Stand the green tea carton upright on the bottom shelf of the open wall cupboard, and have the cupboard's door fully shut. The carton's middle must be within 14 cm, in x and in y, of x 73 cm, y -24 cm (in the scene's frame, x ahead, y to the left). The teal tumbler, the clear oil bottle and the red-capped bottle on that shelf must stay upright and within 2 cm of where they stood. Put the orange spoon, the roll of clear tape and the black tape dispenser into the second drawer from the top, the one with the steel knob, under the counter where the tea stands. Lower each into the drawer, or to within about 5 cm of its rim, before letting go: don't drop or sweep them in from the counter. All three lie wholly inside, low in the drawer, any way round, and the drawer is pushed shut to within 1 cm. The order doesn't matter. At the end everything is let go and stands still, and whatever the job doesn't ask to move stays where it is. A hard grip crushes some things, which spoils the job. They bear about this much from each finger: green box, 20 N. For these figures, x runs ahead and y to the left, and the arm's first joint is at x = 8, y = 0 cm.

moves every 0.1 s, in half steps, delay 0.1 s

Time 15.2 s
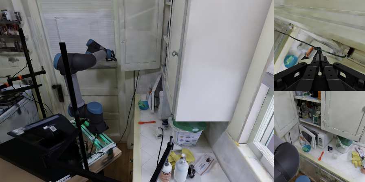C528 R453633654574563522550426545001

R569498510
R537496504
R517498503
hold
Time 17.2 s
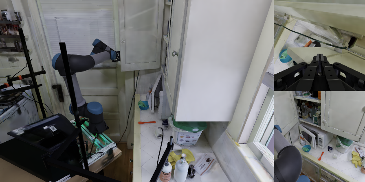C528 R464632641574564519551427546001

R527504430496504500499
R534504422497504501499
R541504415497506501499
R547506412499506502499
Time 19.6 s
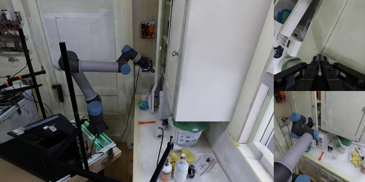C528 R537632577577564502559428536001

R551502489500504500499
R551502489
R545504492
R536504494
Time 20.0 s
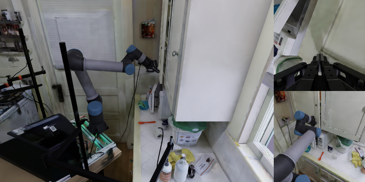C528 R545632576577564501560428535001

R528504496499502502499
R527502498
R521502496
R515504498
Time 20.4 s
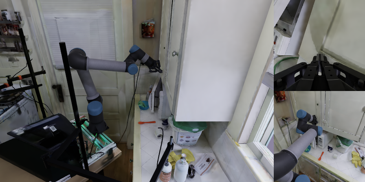C528 R549632576577564501560428534001

R508504498
R506504499
R503502499
R503502499
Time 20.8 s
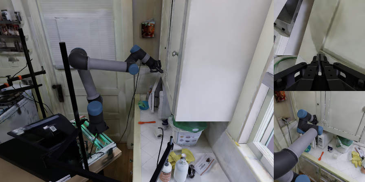C528 R550632575577564501560428534001

hold
R503504499
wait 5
R503502499
hold
hold
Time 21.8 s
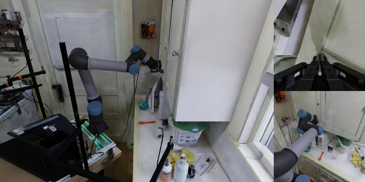C528 R551632575576565500561428534001

hold
R502498501
hold
R503498499
R502500501
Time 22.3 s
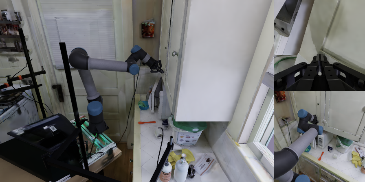C528 R552632575576565501560428534001

R502500501
R502502501
hold
R502500501
R502500501
R503500499
R500500500
hold
R498500499
hold
R465500500503498502535
R434502500509496505535
R400518502533484518534
R393532507556474532522
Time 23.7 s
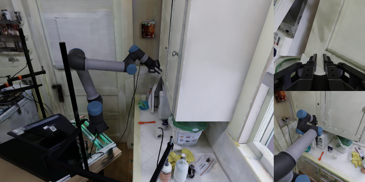C528 R543633576574567507562428532026

R399536516575468539510
R415530523576470540500
R435518521581476536500
R444510519584480531500
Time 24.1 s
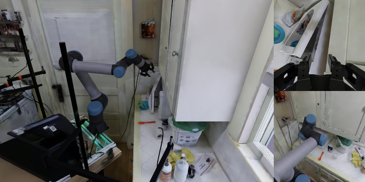C528 R526638579551568553575435512036

R460508508588490526500
R468512502590494522500
R488522485590506522500
R497530477589516519500
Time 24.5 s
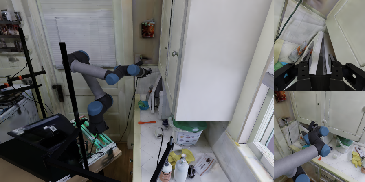C528 R520641579540530587585452477036

R510550464582530522500
R516562458579538525500
R518568459564536525500
R514558469545532523500
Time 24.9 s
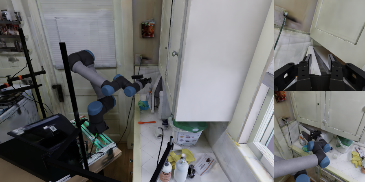C528 R523650573555498584582480446036

R515572464541538530500
R513600459543550545500
R511634451548560560500
R498642457536556567500
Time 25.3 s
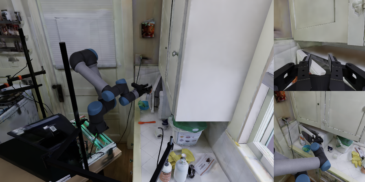C528 R525666566576495564564516425036

R489644460530552570500
R470646468519546577500
R457648474514540581500
R437642480505532583500
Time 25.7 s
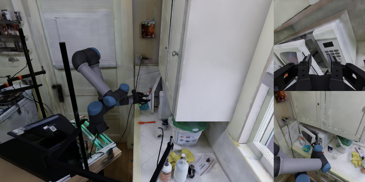C528 R521692559588527540523548416036

R425636485503528584500
R408622486495520581500
R399616489492516582500
R387606489485510578500
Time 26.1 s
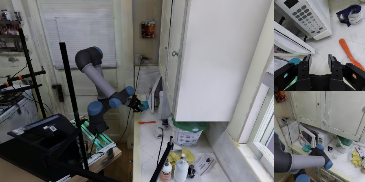C528 R506715556567569527484549414036

R381600491484506577500
R380596490480500570500
R379596491481498566500
R399584497481496550500
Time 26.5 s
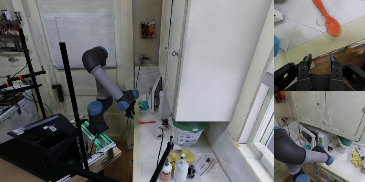C528 R485733554530594516464527411036

R417570498484496537500
R455538501491496518500
R478518501496498510500
hold
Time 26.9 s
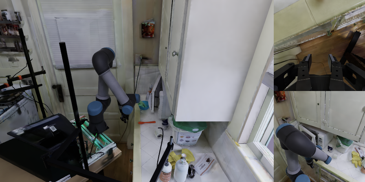C528 R475742554514599510463514408036

hold
hold
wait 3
R481526500497500505500
R464552501494500510500
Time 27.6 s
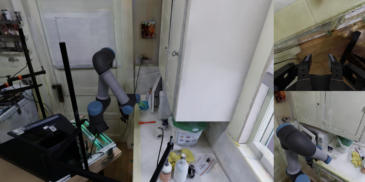C528 R474743554513599510463514408036

R445594494487504513500
R440614487482506510500
R457630467475514499500
R478630451471520487500
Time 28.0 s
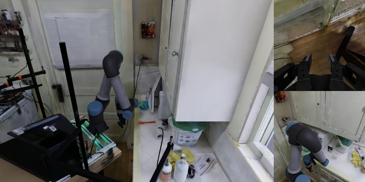C528 R465764551509599496457501410036

R514624436468530468500
R531616430468534457500
R537602436470530449500
R527594444473524448500
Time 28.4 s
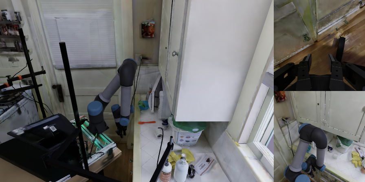C528 R470783540529592476442497419036

R528580458475510449500
R534574464475504449500
R544558471476496455500
R547550473477494460500
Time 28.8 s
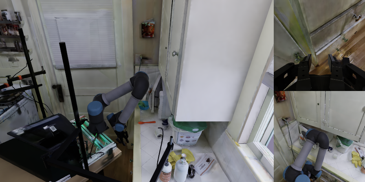C528 R477797532558571460439505421036

R548534475479492469500
R544526478481494474500
R534516483485496482500
R527512486488498485500
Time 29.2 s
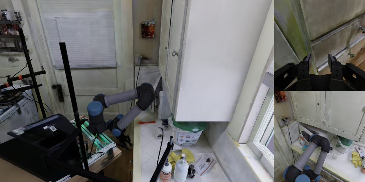C528 R484801529569558455443505418036

R511506493495500492500
R505504496
hold
hold
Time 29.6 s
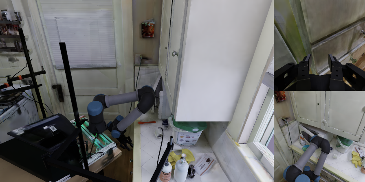C528 R486802528570554454443506418036

hold
R508502498
R517506496
R524506496
R526506495
R525502494
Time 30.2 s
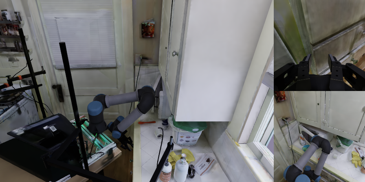C528 R488803527570555454443505418036

R523502493
R514500492
R511500490
R504498490
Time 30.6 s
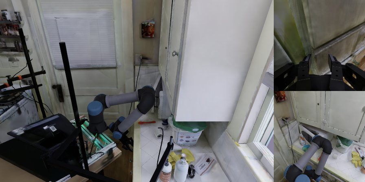C528 R491803526570554454443506418036

R501500491
R498500496
hold
hold
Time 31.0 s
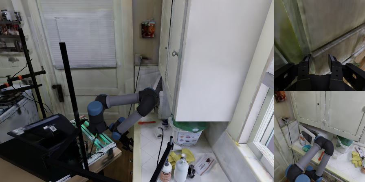C528 R492803525571554454443506418036

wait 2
R494500501
R490498501501502503500
R486498501502504504500
R486498501503504507500
R486500501505504508500
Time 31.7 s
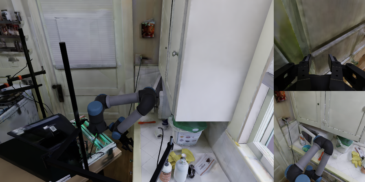C528 R490803525569556454441505419036

R486498501505506508500
R483498501506508509500
R480496502508510510500
R478496501512512512500
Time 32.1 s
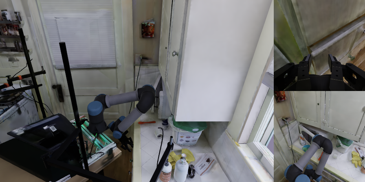C528 R486803526563562454438505422036

R478496501511512513500
R474496500511512516500
R471496501512512519500
R466494502514514520500
